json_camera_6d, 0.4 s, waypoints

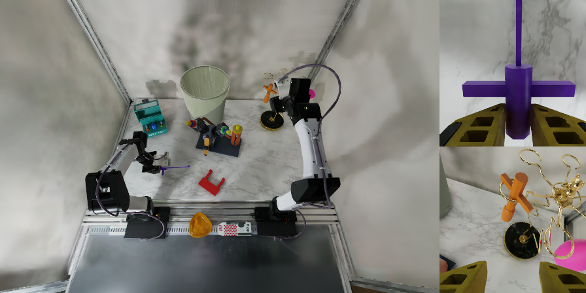R 262 -206 815, -5 -39 92, 95 -30 -7, 39. L -313 112 946, 23 46 86, 8 87 -49, 18. Camera 952, 2 -51 -86
{"right": {"position": [0.262, -0.206, 0.815], "rotation": [-0.300, -0.873, -0.384, 0.953, -0.296, -0.072], "gripper": 0.039}, "left": {"position": [-0.313, 0.112, 0.946], "rotation": [0.969, -0.184, -0.166, 0.081, 0.868, -0.491], "gripper": 0.018}}

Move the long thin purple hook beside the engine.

{"right": {"position": [0.262, -0.161, 0.802], "rotation": [-0.544, -0.772, -0.329, 0.836, -0.533, -0.132], "gripper": 0.040}, "left": {"position": [-0.212, 0.109, 0.926], "rotation": [0.949, -0.295, -0.113, 0.206, 0.849, -0.486], "gripper": 0.000}}
